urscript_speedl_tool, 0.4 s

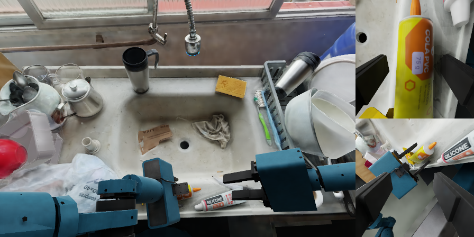R 151 471 55, -84 55 -3, 47 69 -55, 51. L 19 590 53, 33 94 6, 18 0 -98, 64. Camera 615, 4 89 44, 100 -4 0

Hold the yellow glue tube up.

speedl(in_tool([0.003, 0.004, 0.007, 0.02, -0.03, 0.02]), a=5) # right
rq_move(80) # right
speedl(in_tool([0.000, 0.002, 0.008, 0.00, 0.00, 0.00]), a=5) # left
rq_move(35) # left
